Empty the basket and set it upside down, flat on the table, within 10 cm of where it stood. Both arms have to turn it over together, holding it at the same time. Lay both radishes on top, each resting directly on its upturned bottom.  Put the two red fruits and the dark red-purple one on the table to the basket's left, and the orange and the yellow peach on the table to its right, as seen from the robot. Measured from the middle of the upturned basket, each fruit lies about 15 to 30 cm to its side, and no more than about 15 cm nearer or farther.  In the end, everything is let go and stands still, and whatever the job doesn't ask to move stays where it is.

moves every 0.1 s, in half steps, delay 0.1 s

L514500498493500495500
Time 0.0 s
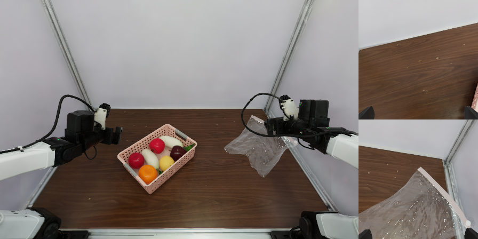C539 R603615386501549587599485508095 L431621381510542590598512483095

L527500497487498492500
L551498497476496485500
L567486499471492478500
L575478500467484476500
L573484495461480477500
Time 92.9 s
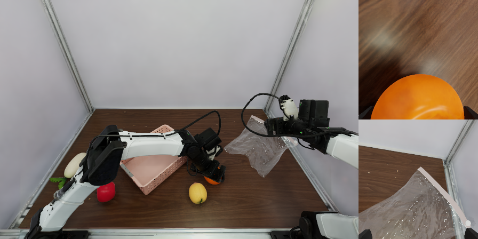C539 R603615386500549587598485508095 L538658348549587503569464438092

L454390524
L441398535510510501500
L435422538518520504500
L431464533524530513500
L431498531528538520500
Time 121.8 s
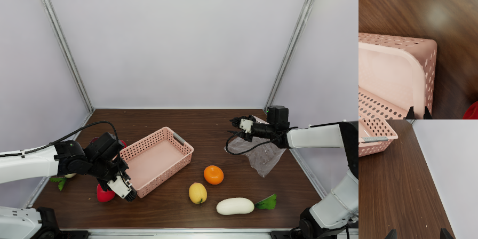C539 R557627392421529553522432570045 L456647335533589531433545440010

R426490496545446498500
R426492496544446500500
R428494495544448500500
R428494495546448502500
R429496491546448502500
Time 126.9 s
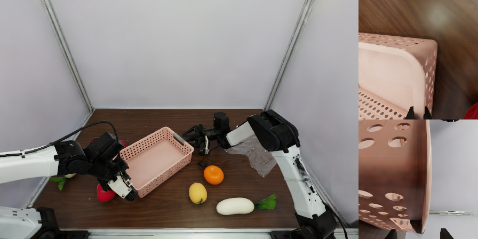C539 R506645387402504479496400499045 L457646335533589531434545440010

R487490488502506500500
R491488491502506500500
R493490491
R493490491
R493488489
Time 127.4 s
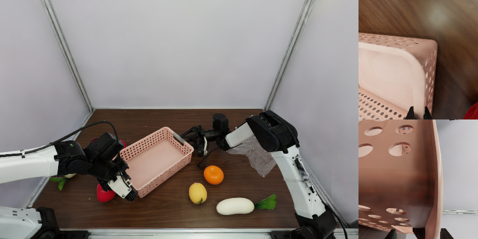C539 R505646387402504481496400499045 L457647335533589531434545440010

R493488489
R493488489
R495486489
R495482491
R495480491
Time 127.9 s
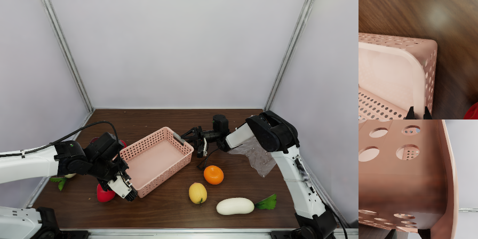C539 R505647387401506484494400500045 L457647335533589531434545440010

R495482491
R495484491
R495490491
R497494490
R497496490
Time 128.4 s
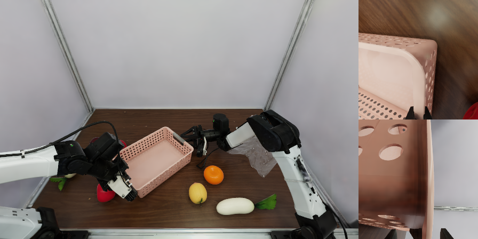C539 R505645387401505484495400499045 L457647335533589531434545440010

R497496490
R497496492
R497496492
R497496492500494500495
R497496492502496500495
R497496492502496502490
R497494492504496503490
R497494492504496503490
R497494494504496503490
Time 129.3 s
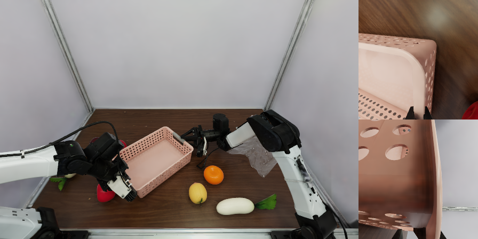C539 R505645387401506484494400500030 L456647335533589530434545440010

R497494494504496503490 L504498503
R497496494504496503490 L504498503
R497496494504496503490 L503498504
R497496494504496503490 L503498504
R497500496502498500492 L505498505
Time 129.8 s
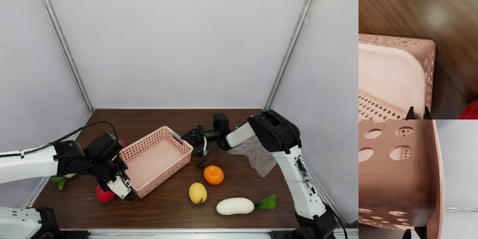C539 R505644386402505483495400499012 L456647335533590530434544439010

R497504496502498500494 L505498505
R498506498500498500495 L505498507
R498510498500498500495 L507498507
R498510498 L507498507
R498510498 L507498507
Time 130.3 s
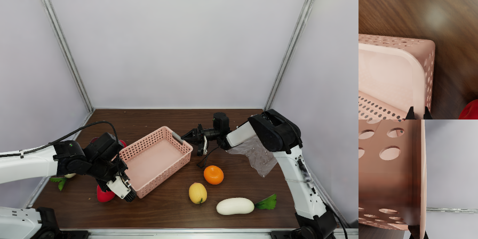C539 R505643386402505483496400498003 L456647334532590529434544439010

R498512498 L507498507
R498512498498498500505 L507498507
R498512498 L507498507
R498512498 L507498507
R498512498 L507498507
R498512498 L507498507
R498512498 L507498507
R498512498 L507498507
R498512498 L507498507
R501498496491500495500 L507482509502502488500
R503484496483500490500 L507468509499504480500
R505464495470500484500 L507444511494504465500
R507448495460500479500 L508424513492504453500
R510444497453502476500 L512412516489502444500
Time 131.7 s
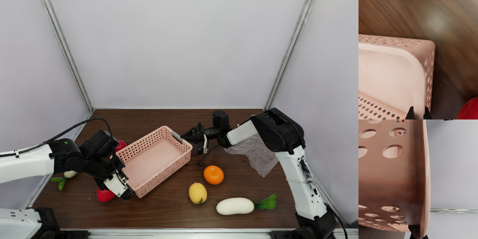C539 R504638385402507482492400504003 L454644334542588523437546438010

R514446502447504473500 L516404520490498440500
R518448504447506475500 L517402524492496438500
R517448506447508475500 L516402530492492436500
R519452507445508475500 L514408534492490438500
R520452505445508477500 L511412536492488438500
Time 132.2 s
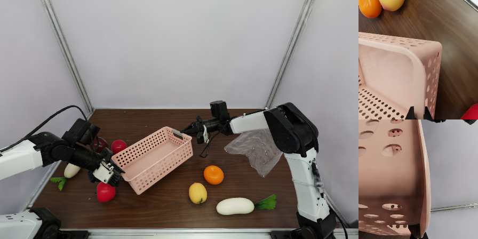C539 R504631384403516480479406528003 L454634334565575513453554430010

R520452505445508477500 L511418538490488440500
R522452503444510479500 L509422539488486440500
R520450503444510481500 L507432541485486442500
R518452500446510481500 L507442539481486443500
R518456500444512481500 L505452539479486445500
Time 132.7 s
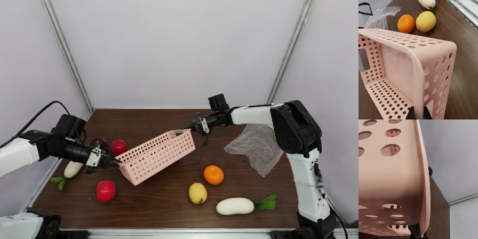C539 R506627385405524479468425558003 L453624338586551511479553418009

R516462498442512480500 L501458538479484445500
R513468496442512482500 L497462540476484449500
R511468493440512482500 L493466541474482450500
R509472493440514484500 L491472541472482454500
R505476493438514484500 L489478541471482456500
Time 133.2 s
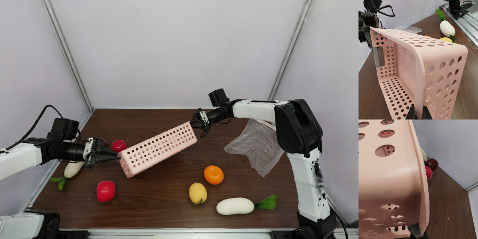C539 R508625386407530480466446577004 L452620342595527513500541409010

R503482492438516484500 L489482541469482462500
R501480494437516486500 L489484541466482463500
R501484494437518486505 L488486543466480467500
R499486496437518486500 L488488543463478471500
R497488496437520486500 L486488545461476473500
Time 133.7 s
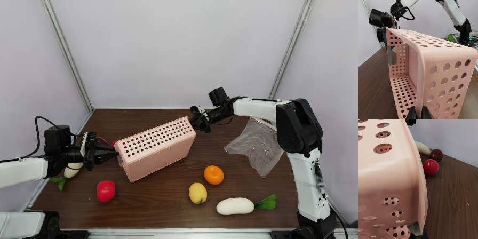C539 R509626386408535480472481594004 L449621347598506516516512402009

R494488497439520486500 L486486547459472474500
R493492495439520486500 L484492544457470476500
R491494495441520486500 L484496542453470476500
R488496496444520485500 L484502542449468477504
R486500496444522485500 L484510542444468479500
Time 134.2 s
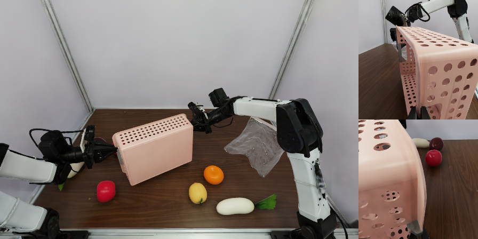C539 R510627385410538480485515598005 L446621352597499525525484404005

R484504496446522483500 L487514535444470481504
R482508496446522483500 L488520531442472482500
R483514494446522481500 L489530525440476484500
R481520493446522481500 L491536521439478486500
R481526493446520479500 L492540515437480490504
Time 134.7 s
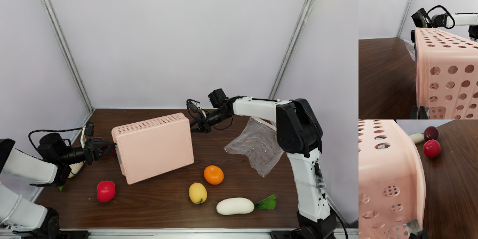C539 R510629384411541480498541591005 L443623358592500538534456417004

R479530493446520479500 L495544507437482492500
R477538493448518479500 L496548503436482494500
R477544493447518477500 L493556507434480495500
R477550491447518477500 L493564507434478499500
R477552489449516475500 L491566507433478501500
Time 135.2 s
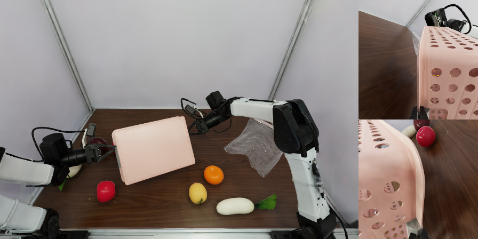C539 R509634383414546477516566573005 L442630358589510544537427442004

R477554487451514475500 L491568505435478504500
R477552489453514476500 L494568503437480506500
R477558489455512476500 L494572499438482508500
R478560485455512476500 L495574495438484510500
R478566485455510476500 L497576492438486512500
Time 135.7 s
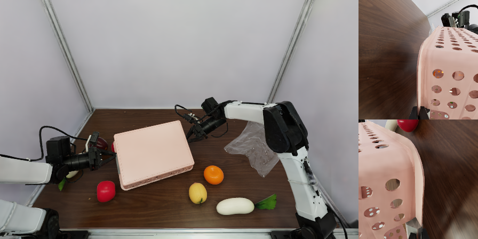C539 R508644381419551471532580551005 L439641358584527546542413475005

R480570483457510476500 L500580488438488512500
R483554488468506482500 L502562488454492510500
R483550488472504482500 L506556485461496509500
R485542492480504485500 L508546487467500508500
R484540496482504486500 L507540491469500506500
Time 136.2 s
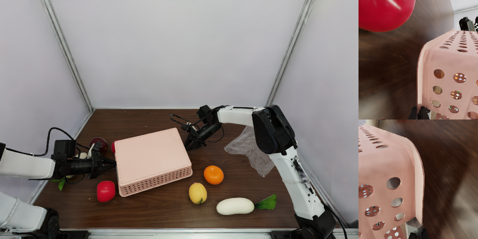C539 R507652378424553463543584533005 L438652356580543543547412502005

R486540496483504488500 L509536489471502504504
R486530500489502492500 L511522489481504504500
R488528500493500495500 L513516492486504502500
R490526503495500495500 L513512494488506502500
R489528505495500495500 L515512496488506500500
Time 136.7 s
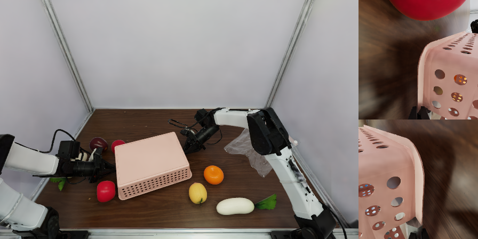C539 R506657376427555459550584523005 L437659355577552537549415516006

R489530505493502495500 L515512496486508500500
R490532503493502495500 L515512494486508500500
R492528503 L515508492490508501500
R491524505 L515500494494508499500
R491518507 L517496494498508498500
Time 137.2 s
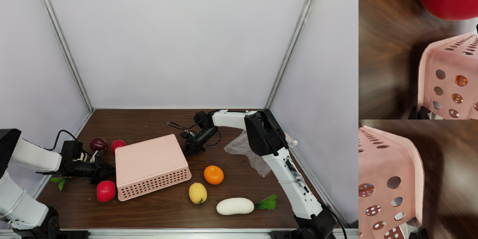C539 R506660375428555457553583518005 L436662354576556533550417523006

R491518509 L517492496498508498500
R491518509 L519492496500508498500
R493516509 L519492496500508498500
R492516511 L519490496500508498500
R492516511 L519490496501508496500
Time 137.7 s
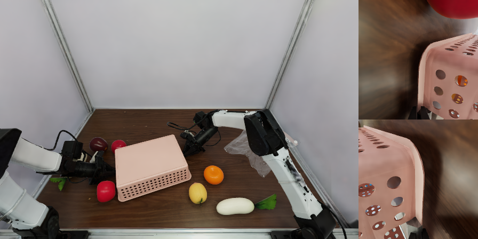C539 R506660375428555457553583518005 L436663354576556533551417524006

R492516511 L519490496501508496500
R492516511504498501514 L519490496501508496514
R493516509504498501512 L519490496501508496512
R493516509502498500510 L519488496503510494510
R486514502501496506500 L521488497503510494500
R486514500499496506500 L521488497503510494500
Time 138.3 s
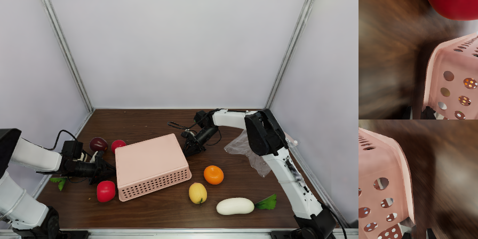C539 R507660376429557459555582518017 L436663354575557533551418524016

R486516500499496506500 L521488497501510494500
R497516504499496506500 L509488491503510494500
R509516509499496506500 L498488488503510494500
R530510516499496506500 L477482479503510494500
R551506525 L459478470501508494500
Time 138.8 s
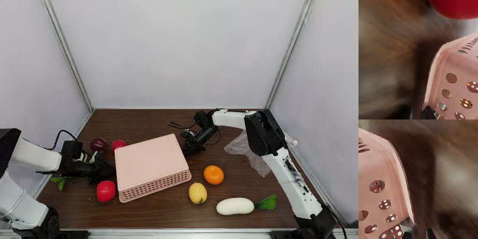C539 R506659376429556458554582519017 L435663354576557533552418524016

R559470530 L463436473501508496500
R562438532499504496500 L479394475503510496500
R575420516505504493500 L484376482503514504500
R588414493513500490500 L476384483500514512500
R601430471524494487500 L467430477489512523500
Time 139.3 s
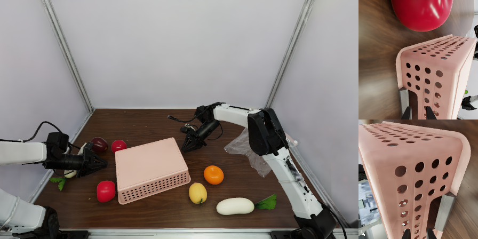C539 R509648373429553454549585522017 L426645356575556536554418517017

R606450461536490485500 L461466473484512532500
R598484475537490483500 L470488470484512532500
R598510476539490481500 L463494475487514537500
R595522480541488479500 L456498482487514539500
R591528482539490479500 L455498486489512537500
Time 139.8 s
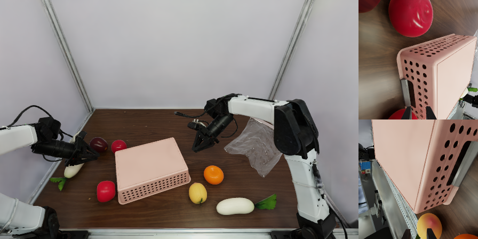C539 R519636361433560457548580538017 L421639356566568530567428517017

R589516483543488481500 L453498490489514539500
R587510481546486484500 L451500488489516541500
R581514480543486483500 L453498488489516537500
R584514477543486481500 L451498490489516539500
R584516475545484480500 L449496487487518541500
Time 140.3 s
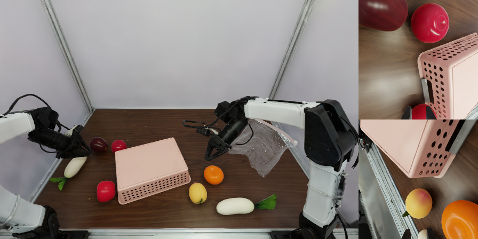C539 R531634349440571464545567558017 L412637358551583524583446513017

R581520478541486479500 L453496488487518537500
R584518477541486479500 L453494490485520538500
R584516477543486479500 L451496488485520538500
R581522478537488477500 L455494486485520536500
R582518474539488477500 L453494486483522536500
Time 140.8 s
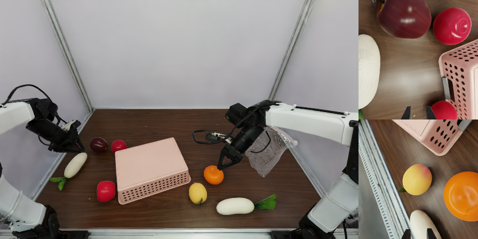C539 R542631337447580473539552576017 L403636361534592518593464508017

R584516475540488475500 L453492486481524538500
R584522477536490474500 L457492488481524536500
R581518478536490474500 L459492487481524534500
R579520482532492474500 L462492483482522532500
R575526482526494473500 L466490483482520528500
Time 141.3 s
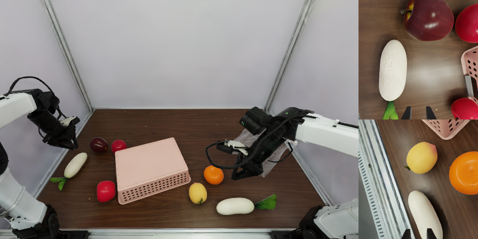C539 R550628327450586486531533589017 L395634363518598510598482499017

R570526489522496473500 L470492482484518526500
R559528500516500474500 L478494481485516520500
R554528505514502474500 L482494482486514516500
R551530509511504475500 L484492484486512514500
R549528508511504475500 L486492484488512515500
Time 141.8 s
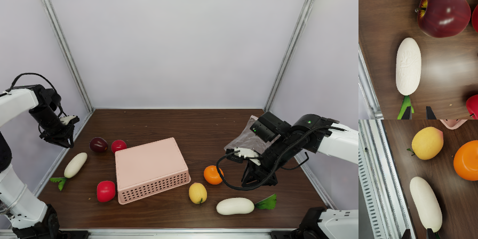C539 R555628321454588491527523593017 L391633363509599505599492494017

R549526510511504477500 L486494484488512513500
R545526510511504477500 L488494484488512513500
R545528510511504477500 L488492486488510513500
R545526510511504477500 L488492486488510513500
R540526515509506479500 L492494485491510509500
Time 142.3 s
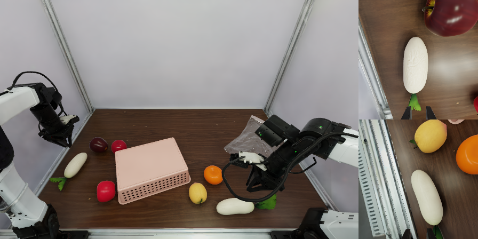C539 R558627318455589494524518595017 L389633364504600503600496491017

R538526521507508479500 L494494483491508507500
R533528524505508478500 L496496483491508505500
R531528526505508478500 L498496484491506505500
R529528526505508480500 L498496484491506505500
R529528526505508480500 L498496486493504505500
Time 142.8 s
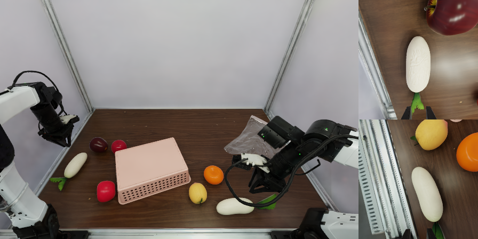C539 R559627318457590496524516596017 L389633363502600502599498489017

R527526524502508482500 L499496490496504503500
R522518519504508486500 L499498494
R514508514503506492500
R507502507
hold
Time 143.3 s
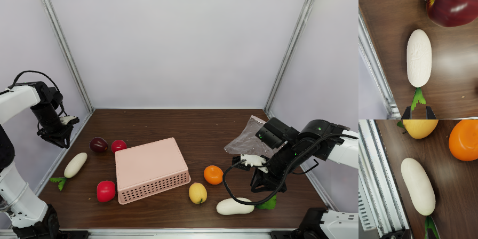C539 R563631320464593498528513595017 L389632361501600499599499487017

hold
hold
hold
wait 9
R498498498502492500540 L502500500500500500540
R500498498506482501540 L500500500500500500540
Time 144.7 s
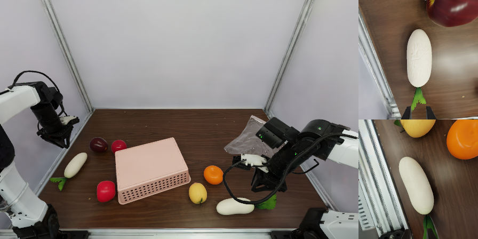C539 R563631321464593498528513595032 L389632361501600499599499487032

R502498498512468502540 L500500500500500500540
R503500496516458502518 L500500500500500500516
R501504496520452501511 L501522504500500500510
R501510496522448501500 L501546506
R493538495516460500500 L501566506
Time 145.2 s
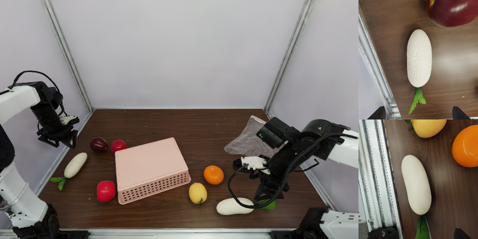C539 R563631320464593498511506599073 L389633362501600499599499487071

R484566498512474502500 L502582502
R472586500508484501500 L501584506
R471560506510490503500 L499566508
R462556515511496506500 L499568508
R459552519511500508500 L499566504
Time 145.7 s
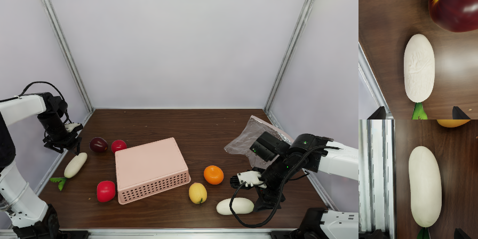C539 R562643318466594494496505600073 L389643362501600499599499487071

R461562517509502505500 L500570500
R464558515508502503500 L500566498
R467538518509504505500 L500552500
R469528518509504505500 L500548498
R476524517509504505500 L503546496
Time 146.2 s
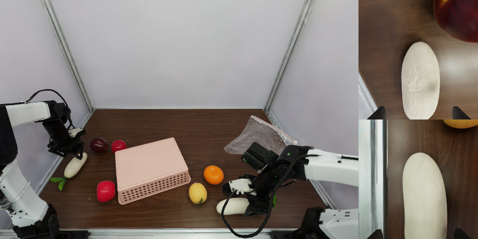C539 R558653318465594494495504600073 L388651363500600500599500487071

R480526514508504503500 L503548492
R483526510506504501500 L503546492
R485522508506504501500 L503544492
R485522508506504501500 L503542490
R487522508506504501500 L504542488
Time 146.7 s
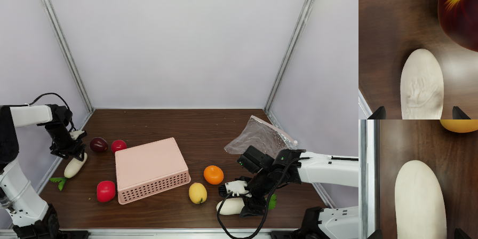C539 R555657319464593495495503600073 L388655364500600501599500487071

R487520508506504501500 L504540488
R489514507506504501500 L504534488
R491508507506502501500 L504528488
R493506507 L504526488494500499500
R495506505 L504524486494500499500
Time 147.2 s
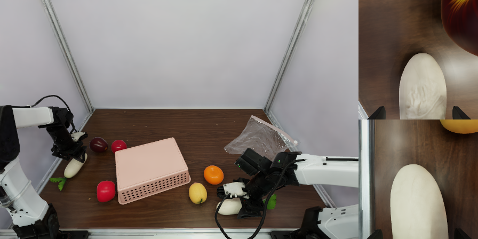C539 R554659319463593496495502600073 L388657364500600502599500487071

R497506506 L504524486494500499500
R497506506 L504520486494500499500
R497506504 L501512492
R500504502 L500504498
hold
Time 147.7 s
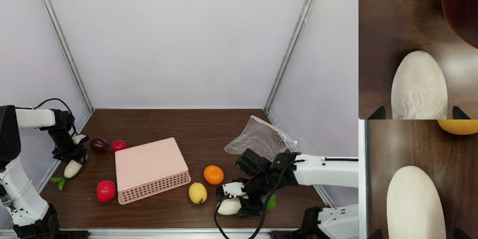C539 R554660319464593498496501600073 L389660362501600499599499486071

hold
hold
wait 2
R500498500500500500495 L500500498500498500495
R500500500500500500495 L500500498500498500495
R500500500500500500492 L500500498500500500492
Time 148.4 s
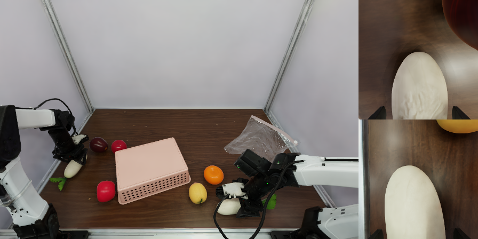C539 R554660320464593498496500600071 L389660362501600499599499487069

R500498500500500500492 L500498500500500500492
R500498500500500500492 L500498502500500500492
R500498500500500500492 L500498502500500500492
R500498500500500500492 L500498502500500500492
R500498500500500500492 L500498502500500500492
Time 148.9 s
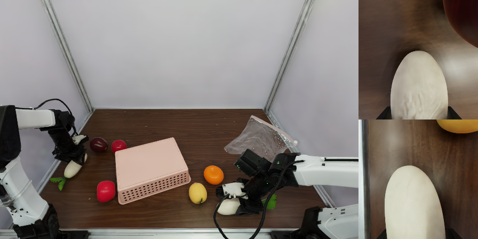C539 R554660320464593498496500600056 L389660362501600499599499487055

R500498500500500500492 L500498502500500500492
R500500500500500500492 L500498502500500500492
R500500500500500500492 L500498502500500500495
R500500500500500500492 L500498502500500500495
R500500500500500500492 L500498502500500500506
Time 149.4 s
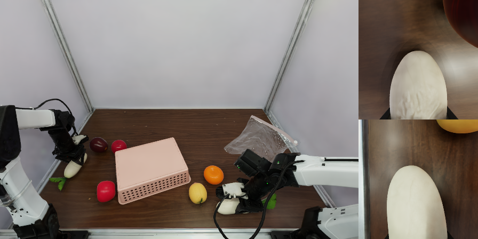C539 R554660320464593498496500600044 L389660362501600499599499487051

R500500500500500500492
R500500500500500500492
R500500500500500500495
R500500500500500500495 L499498504
R500472500500500500506 L499474504
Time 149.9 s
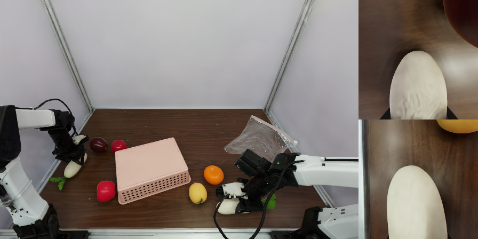C539 R554660320464593498496500600041 L389660362501600499599499487051

R500446500 L499452504
R498402500500506500500 L499414504502496498500
R496368503502510502500 L500386498503494496500
R496354501502516502500 L508364489504490497500
R502356500498520498500 L515354480505486495500
